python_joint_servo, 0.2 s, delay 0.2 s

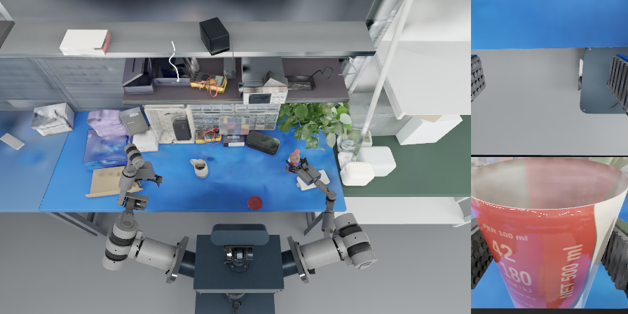R joints -94 97 120 -82 92 50 -90, 601 -339 110, 82 51 -26, 53 -85 0, 59. L joints 40 79 -91 -110 -55 150 -53, 368 441 251, -4 3 -100, -3 -100 -3, 81. Camera -175 22 1461, 51 -1 -86, 0 -100 1
right.servo_j([-1.637, 1.696, 2.087, -1.428, 1.612, 0.874, -1.569])
right.gripper.move(0.059)
left.servo_j([0.689, 1.382, -1.586, -1.915, -0.952, 2.626, -0.933])
left.gripper.move(0.081)

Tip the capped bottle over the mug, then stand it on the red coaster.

right.servo_j([-1.640, 1.692, 2.088, -1.454, 1.594, 0.875, -1.536])
right.gripper.move(0.018)
